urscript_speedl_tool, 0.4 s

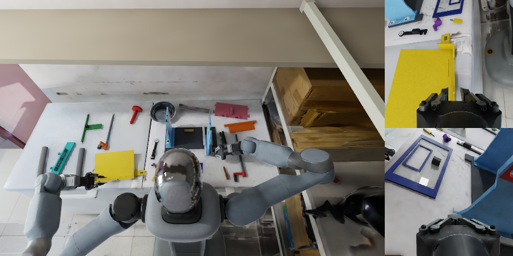R 100 1151 572, -68 71 17, -13 -35 93, 0. L -506 1112 395, 47 82 33, 10 33 -94, 26. Camera 1177, -1 83 56, 100 1 0

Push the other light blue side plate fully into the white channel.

speedl(in_tool([-0.008, 0.023, 0.005, 0.00, 0.00, 0.00]), a=5) # right
rq_move(255) # right
speedl(in_tool([0.000, 0.000, 0.000, 0.00, 0.00, 0.00]), a=5) # left
rq_move(191) # left
